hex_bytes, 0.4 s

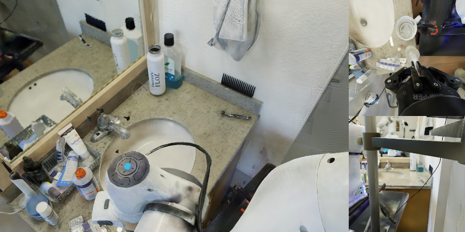R -80 735 210, -1 100 -2, 70 0 -71, 14. Camera 942, 0 77 64, 100 0 0

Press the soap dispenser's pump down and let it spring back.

7F88045DA7FF7F0807359
